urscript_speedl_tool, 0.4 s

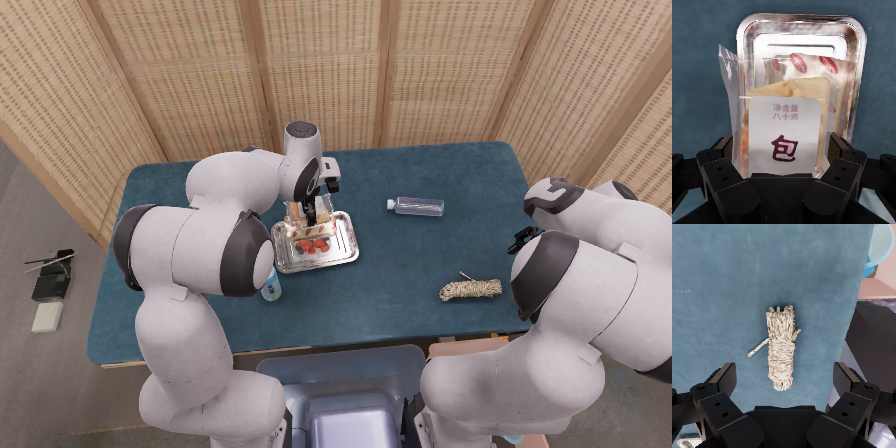R 462 979 490, -34 94 -3, 10 0 -99, 85. L -93 981 674, -3 100 1, 23 2 -97, 75. Camera 1130, -1 84 54, 100 1 0

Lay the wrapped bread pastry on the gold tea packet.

speedl(in_tool([0.000, 0.001, 0.001, 0.00, 0.00, 0.00]), a=5) # right
rq_move(0) # right
speedl(in_tool([0.001, 0.000, 0.000, -0.01, 0.01, -0.01]), a=5) # left
rq_move(30) # left
